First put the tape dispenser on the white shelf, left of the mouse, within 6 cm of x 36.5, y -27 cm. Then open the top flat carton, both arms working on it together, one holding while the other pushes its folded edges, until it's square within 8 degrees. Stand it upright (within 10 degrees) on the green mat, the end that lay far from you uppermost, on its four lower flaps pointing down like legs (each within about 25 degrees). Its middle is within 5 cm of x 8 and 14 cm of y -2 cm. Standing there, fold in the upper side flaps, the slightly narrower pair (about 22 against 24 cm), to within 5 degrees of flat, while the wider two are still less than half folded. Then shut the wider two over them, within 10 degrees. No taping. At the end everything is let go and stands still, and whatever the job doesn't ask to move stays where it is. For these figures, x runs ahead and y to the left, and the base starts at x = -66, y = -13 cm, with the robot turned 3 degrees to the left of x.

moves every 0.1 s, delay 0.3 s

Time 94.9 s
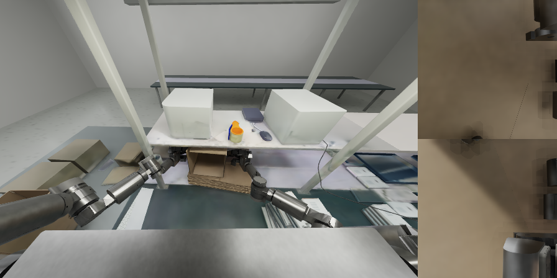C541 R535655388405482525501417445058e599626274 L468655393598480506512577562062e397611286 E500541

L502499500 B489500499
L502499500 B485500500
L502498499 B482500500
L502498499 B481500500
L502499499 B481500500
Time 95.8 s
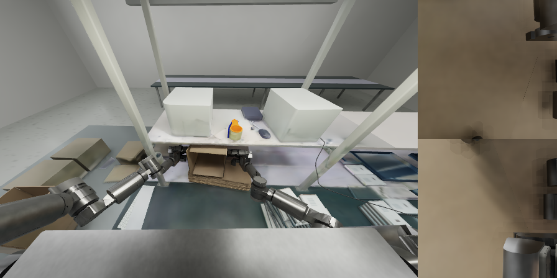C541 R537653387405482526501417445058e601624273 L470652392598480505513577562062e399608286 E500541

L502499499 B480501500
L502498499 B480502500
L502498500 B481502500
B481502500
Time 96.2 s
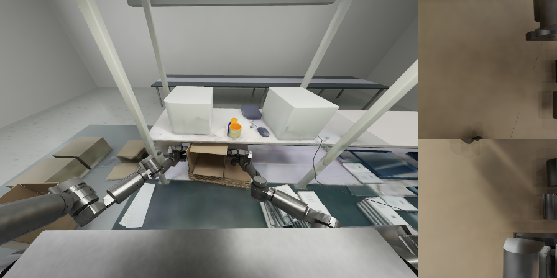C541 R533657391405482526501417445058e597627277 L466656396598480505513577562062e395612290 E500541

L502499499 B481502500
L502498499 B481502500
L502498500 B481502500
L502499500 B480502500
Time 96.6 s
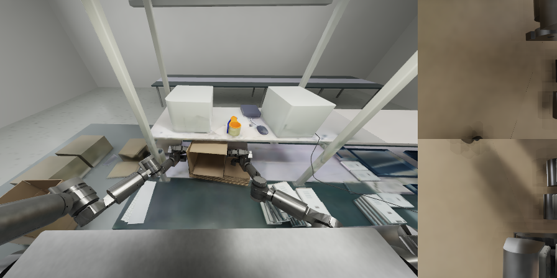C541 R535653387405482527500417445058e598624272 L468652393598480505513577562062e396608287 E500541

L502499499 B480502500
L502498499 B480502500
L502498499 B481502500
L501499500 B481502500
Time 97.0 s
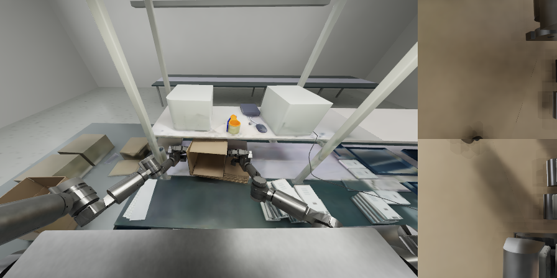C541 R537653387405482526501417445058e600623273 L470652393598480505513577562062e398608287 E500541

L502499500 B481502500
L502498499 B481502500
L502498499 B480502500
L502499499 B480502500
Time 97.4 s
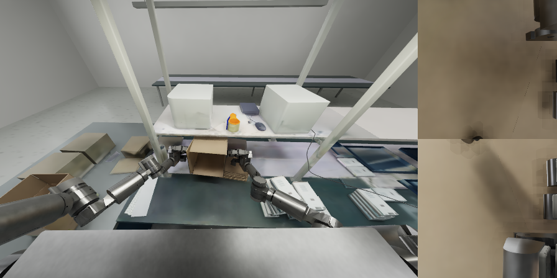C541 R535650387405482526501417445058e599621272 L468650392598480505513577562062e396606286 E500541

L502498500 B480502500
L502498500 B481502500
L502499499 B481502500
L502499499 B481502500
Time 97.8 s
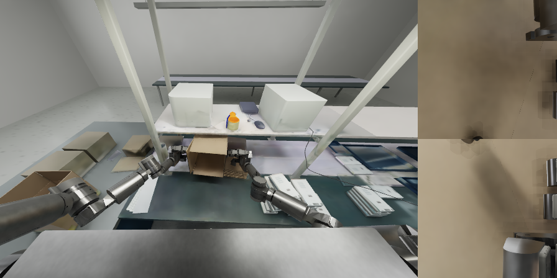C541 R535656385405482525501417445058e600626271 L468655389598480506512577562062e398611282 E500541

L502499499 B481502500
L502498499 B481502500
L502498500 B481502500
L502498500 B481502500
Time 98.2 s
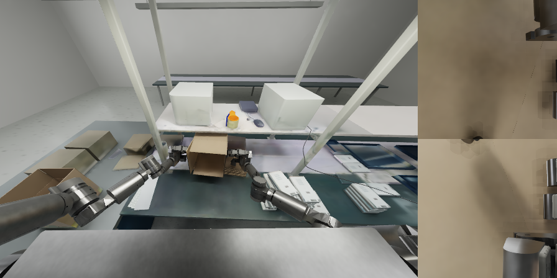C540 R535653389405482526501417445058e599624275 L468652394598480505513577562062e397608288 E500541

L502499499 B481502500
L502499499 B480502500
L502498500 B480502500
L502498500 B480502500
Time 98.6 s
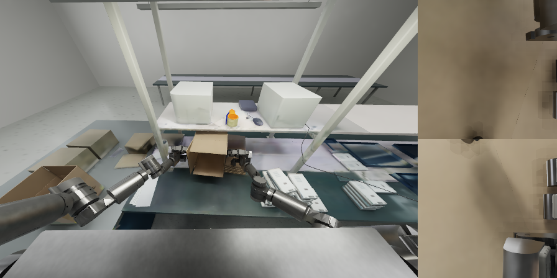C541 R534655386405482526501417445058e598626271 L467654391598480506512577562062e396610284 E500541

L502499499 B481502500
L502498499 B486502500
L502498499 B491502500
L502498500 B495502500
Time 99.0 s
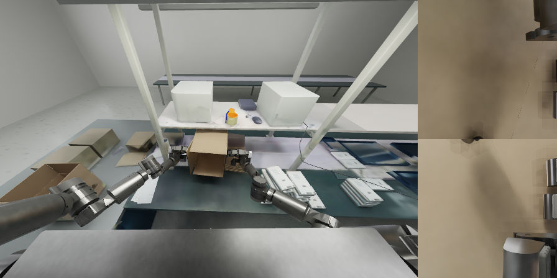C541 R533652389405482525502417445058e598622276 L466651393598480507512577562062e396607286 E500541

L502499500
L502499499
L502498499
L502498499
